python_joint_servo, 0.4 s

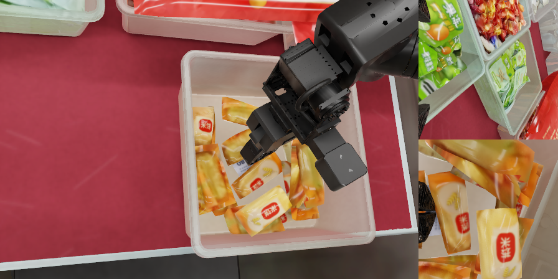R joints -73 -32 107 -93 28 -47 68, 263 -123 21, -24 -10 -97, -40 91 1, 0. L joints 21 22 66 -110 -3 28 -95, 271 541 223, 70 -44 -57, -52 -85 1, 92. Camera 157 198 699, 19 -33 -92, -7 -94 33
right.servo_j([-1.278, -0.567, 1.860, -1.625, 0.485, -0.824, 1.195])
right.gripper.move(0.000)
left.servo_j([0.370, 0.391, 1.148, -1.920, -0.049, 0.486, -1.657])
left.gripper.move(0.092)

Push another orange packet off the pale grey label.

right.servo_j([-1.282, -0.597, 1.860, -1.643, 0.494, -0.829, 1.187])
